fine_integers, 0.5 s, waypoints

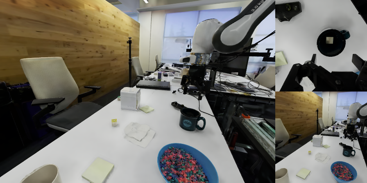R 385 -97 180, 2 1 -100, -72 69 -1, 87. Camera 466 513 401, 32 -89 -33, -94 -34 1
38455,-9743,18035,-12275,28654,44,8697

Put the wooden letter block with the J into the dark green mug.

37777,-9915,17962,-12126,28985,11,8718
